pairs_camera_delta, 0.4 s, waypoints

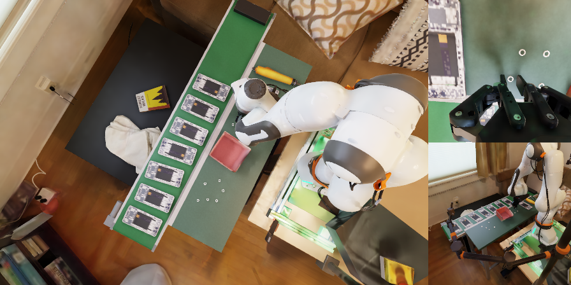R 123 -135 1116, 0 10 100, -39 92 -9, 27. Camera 1407, 0 -10 -100

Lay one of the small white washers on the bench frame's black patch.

position x=-2 y=+0 z=-1 rotation rx=+0.0 ry=+0.0 rz=+0.7 grip=-1
